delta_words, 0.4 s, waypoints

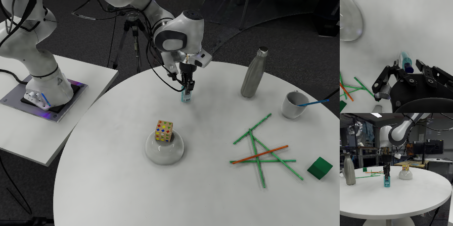R 69 723 756, -3 100 0, -20 0 98, 62. Camera 800, 0 76 65, 100 0 0

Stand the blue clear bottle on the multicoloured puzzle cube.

R right 5 near 2 ccw 1 tipright 2 close 40
